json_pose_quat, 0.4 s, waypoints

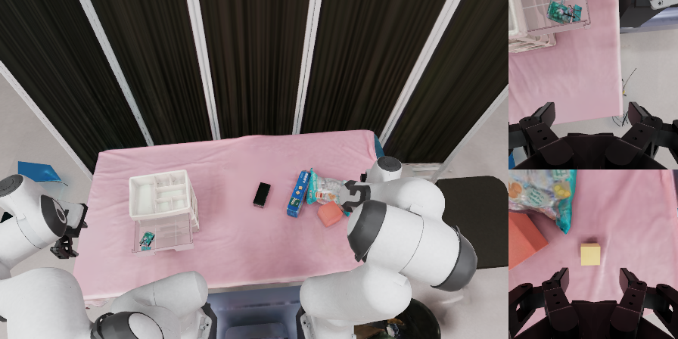R 350 -441 126, -1 -8 -100, -12 -99 8, 60. L 194 541 307, 0 -2 -100, -100 2 0, 85. Camera -184 -11 1223, 57 0 -83, -2 -100 -2
{"right": {"position": [0.350, -0.441, 0.126], "rotation": [0.042, 0.997, -0.061, -0.004], "gripper": 0.060}, "left": {"position": [0.194, 0.541, 0.307], "rotation": [0.005, 0.700, -0.714, 0.006], "gripper": 0.085}}

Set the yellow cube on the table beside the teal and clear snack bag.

{"done": true}
